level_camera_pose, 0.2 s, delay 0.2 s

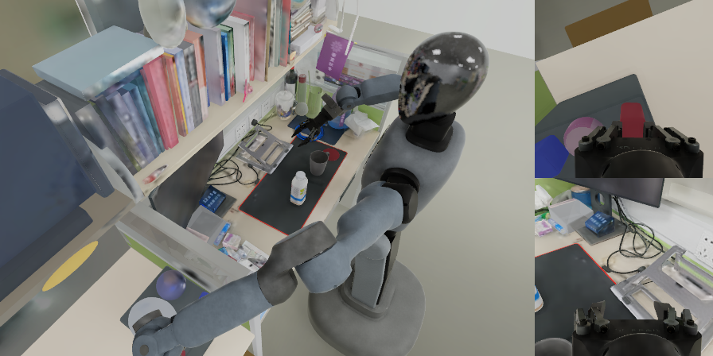R 134 1018 1085, -73 61 -30, -38 0 93, 67. L -252 980 205, -13 98 17, -81 -1 -59, 26. Camera 1158, 0 76 65, 100 0 0
R534755521427561470462500593067 L437745301487598517419499441026

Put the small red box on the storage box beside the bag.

R534755521427561470462500593068 L437745301487598517419499441050
